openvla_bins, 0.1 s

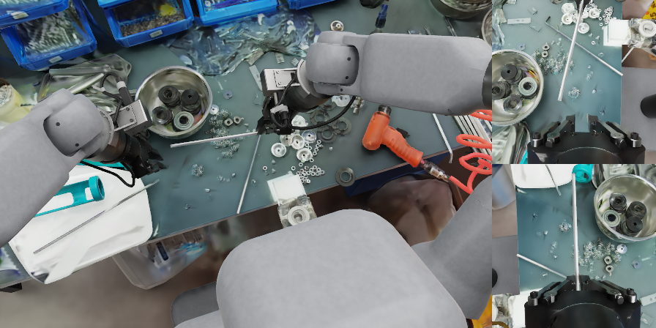R 26 -66 1013, -39 32 87, -18 -95 26, 6. L -167 -1 963, 29 18 94, 38 88 -29, 17. Camera 1076, 0 -32 -95

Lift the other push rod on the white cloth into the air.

149 122 127 133 128 147 0 109 138 129 128 127 123 54
